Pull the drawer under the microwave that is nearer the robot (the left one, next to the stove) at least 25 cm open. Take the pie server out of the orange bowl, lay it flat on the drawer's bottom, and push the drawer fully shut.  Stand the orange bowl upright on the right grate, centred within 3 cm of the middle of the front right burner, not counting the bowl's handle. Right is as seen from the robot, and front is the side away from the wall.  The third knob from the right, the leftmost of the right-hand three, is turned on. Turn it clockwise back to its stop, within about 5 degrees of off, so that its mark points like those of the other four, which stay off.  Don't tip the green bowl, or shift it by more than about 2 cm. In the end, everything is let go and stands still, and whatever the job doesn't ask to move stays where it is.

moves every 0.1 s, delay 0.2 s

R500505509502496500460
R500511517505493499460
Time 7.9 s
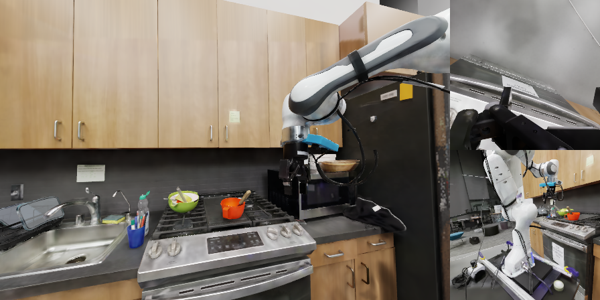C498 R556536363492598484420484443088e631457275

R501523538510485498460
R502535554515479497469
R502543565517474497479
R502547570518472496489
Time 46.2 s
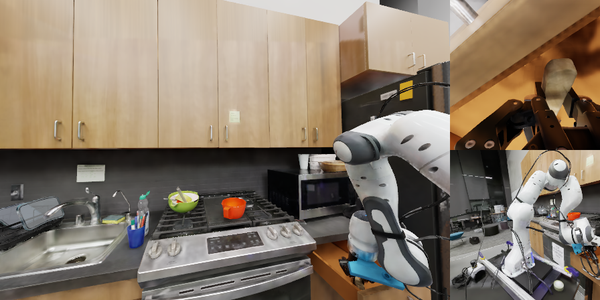C498 R641643407512596527411498545025e610490351

R506510502
R506510502
R505509501
R504507501
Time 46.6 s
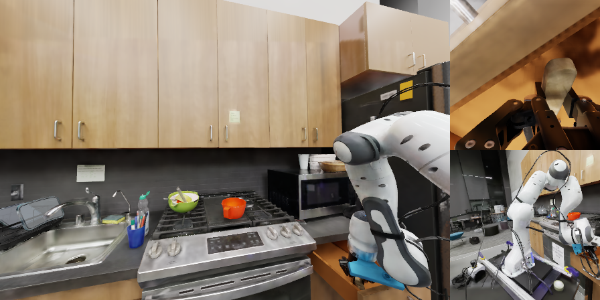C498 R642643407512595527410499544025e610491352

R502505500
R501502500
hold
R500498500
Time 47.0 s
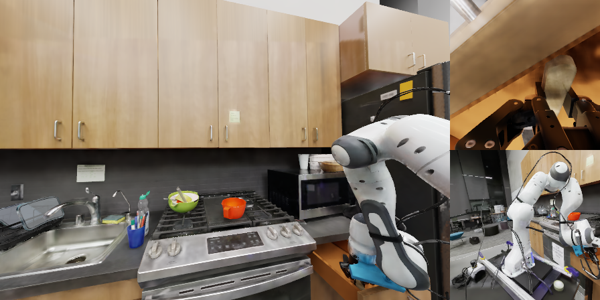C498 R643646407513595527410500543024e610493353

R500498500
R500498500
R500498500
R499498500
R499498500
R499498500
R499498500
R499498500
R499498500
R499498500
R499498500
R499498500
R499498500
R499498500500500500515
R499498500500500500515
R499498499500500500515
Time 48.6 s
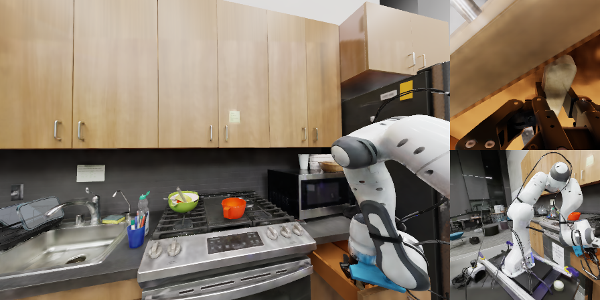C498 R643646407513595527410500543024e610493353

R500499499500500500507
R500500498
R500500497
R500501497
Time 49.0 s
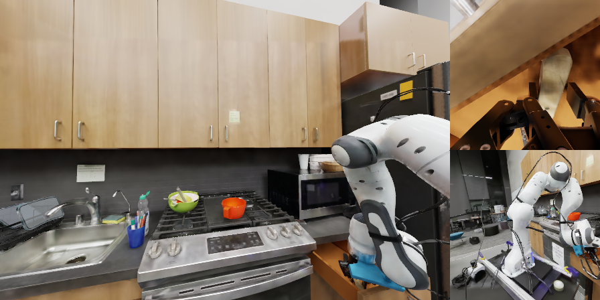C498 R643645408513595527410500543039e610493353

R500500497
R500500498
hold
hold
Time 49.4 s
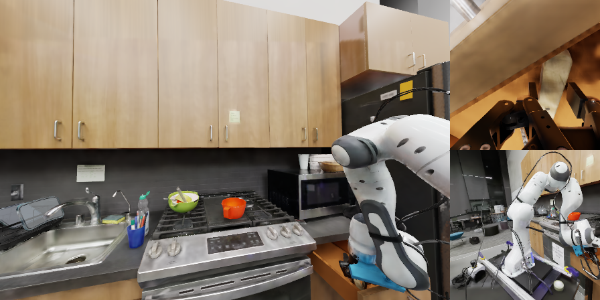C498 R643645407513595527410500543039e610493353

R500492499
R500485499
R500468496
R501454494
R507437489
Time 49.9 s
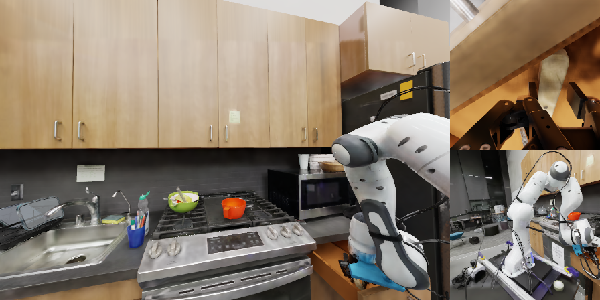C498 R642643407513595528410499544039e611489350

R512426485
R518427477499497501500
R520434473498495501500
R518451476498494501500
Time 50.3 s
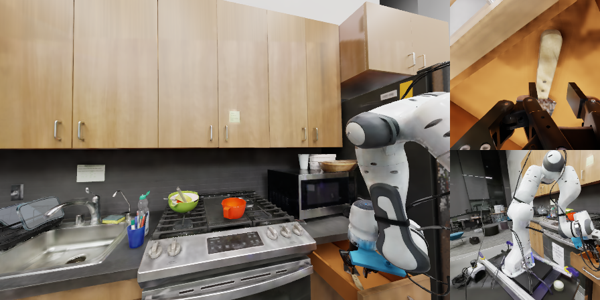C498 R643630406513595527410500543039e617478340

R520466470496488500500
R519481463494484500500
R518492456491479500500
R520497452490476501500
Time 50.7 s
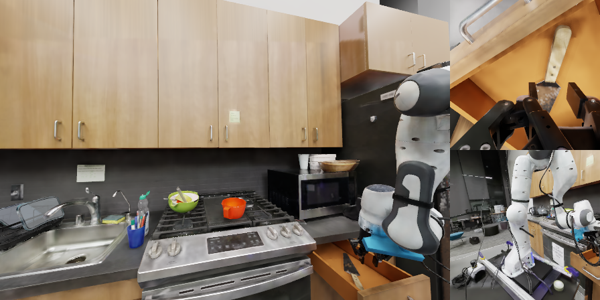C498 R649615398510596525406501534039e632465320

R517498463493481501500
R518498462493480501500e503492474
R520498460492478501500
R516497473495484500500
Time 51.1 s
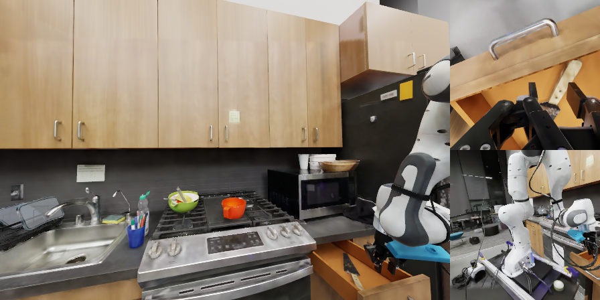C498 R653616386504598517401501515039e636462312

R517496474495483500500
R517497473495481500500
R517504474495481500500
R518511478496483499500
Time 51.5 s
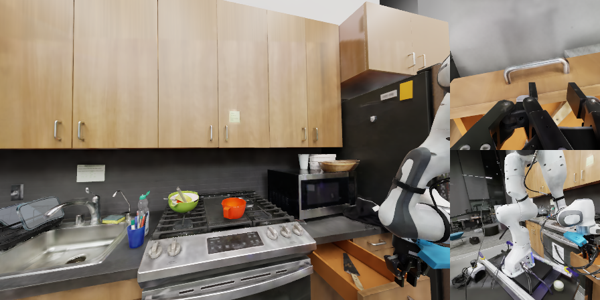C498 R656617375500599510400500497039e636461307

R513524489498489499500
R508536499500493501500
R501534509502498502500e549523526
R498542516503501503500e548530540
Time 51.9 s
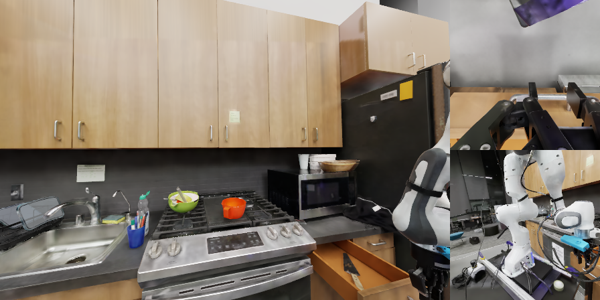C498 R661620364501600502402501479039e638461306

R499548519503502503500
R500546520503503503500
R501550520502503502500
R502552520502503502500
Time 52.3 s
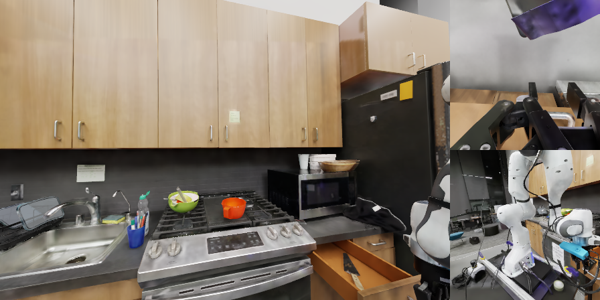C498 R660631363500600502403500476039e648468315

R502541525502503501500
R501530528502503501500
R501518532502503500500
R502510533502503500500
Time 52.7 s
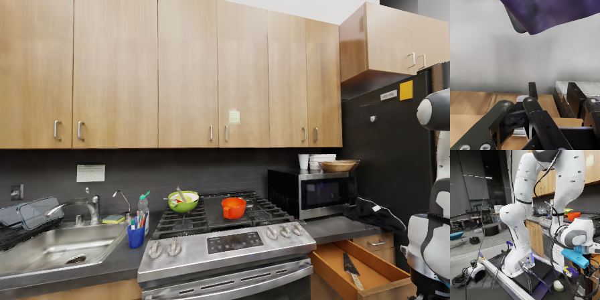C498 R659642366498600502403499476039e651475327

R501507536502503500500
R498506538501503501500
R496507545503504501500
R494507554505504502500
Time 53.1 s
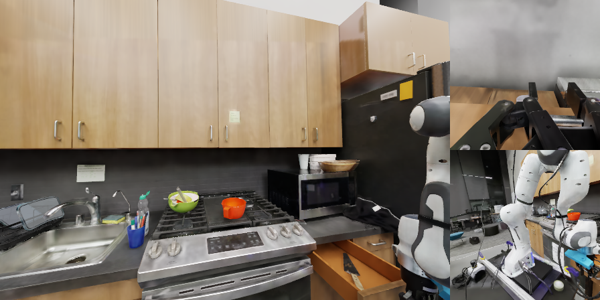C498 R659643372499600503403500475039e652478331

R494507554506504502500
R493506560507504502500
R492506563508504503500
R491506565508504503500
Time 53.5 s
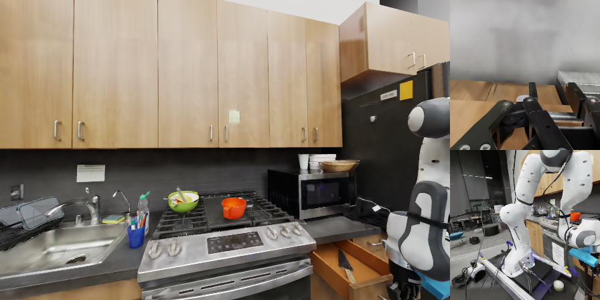C498 R657643381499600504403500475039e652479332

R490506568509504503500
R490506570509504503500
R490506570509504503500
R490506571510505503500
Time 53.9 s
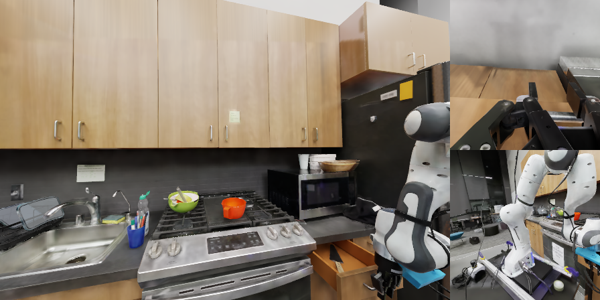C498 R654643394498599510403500475039e653482336

R489506572510505503500
R489505571510505504500
R489505572510504504500
R489505572511504504500
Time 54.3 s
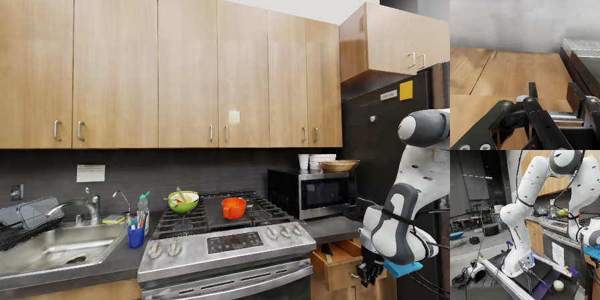C498 R651643409497599517403501475039e653487340

R489505569510504504500
R489505567508504504500
R490505566507504504500
R491505561505504503500e500528519
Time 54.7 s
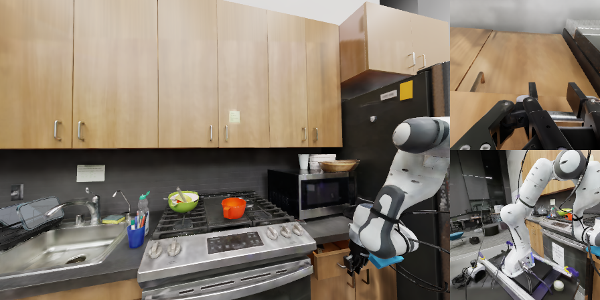C498 R648643424495597523403501475039e653492344

R491505557504504503500e498526519
R493505552503504502500
R494505547503503502500
R495505538503502502500
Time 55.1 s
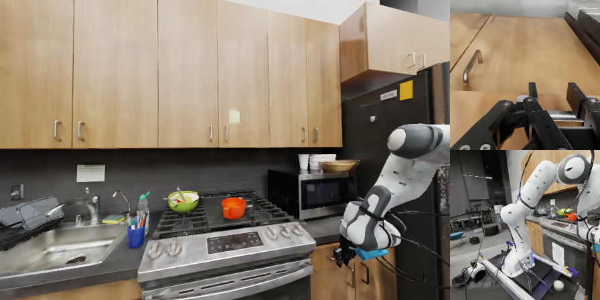C498 R646643434494597525403500477039e653496347

R496505534503501502500
R497505531503501502500
R497505529502502502500
R497505528502502502500
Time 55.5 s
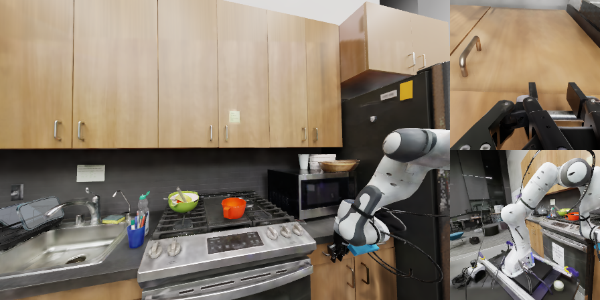C498 R644643442494596526403500477039e651498350

R497504528503502502500
R497502530504502502500
R496502533504502502500
R495501535504501502500
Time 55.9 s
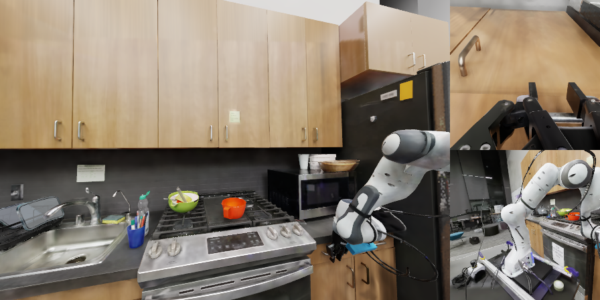C498 R644644442495597524403500477039e651499350

R495500535505501502500
R495499535506501502500
R495498535506501502500
R495498535507501502500
